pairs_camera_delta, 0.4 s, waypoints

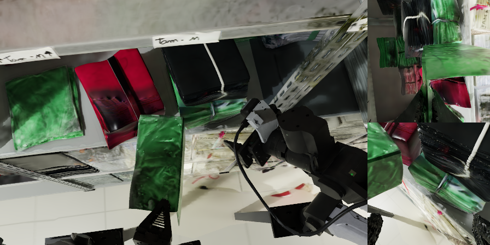R 134 15 646, -57 -27 78, 65 -72 23, 94. L -42 178 585, 25 -79 57, -3 58 82, 9. Camera 824, 0 -32 -95

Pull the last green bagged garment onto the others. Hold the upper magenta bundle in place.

R: position x=+0 y=+1 z=+0 rotation rx=-0.2 ry=-0.1 rz=-0.2 | L: position x=+0 y=-1 z=-1 rotation rx=+0.6 ry=-0.1 rz=+0.3 grip=-9
